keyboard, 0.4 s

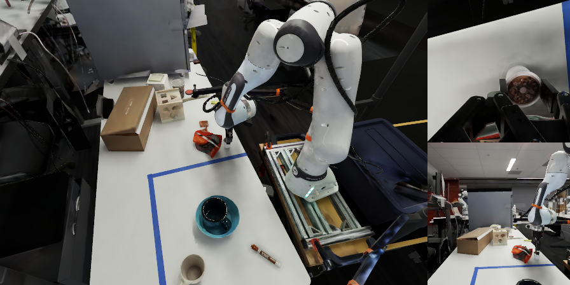R 77 847 782, 0 100 0, 3 0 -100, 39. Camera 899, 0 74 67, 100 0 0

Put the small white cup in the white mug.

> r2 x39
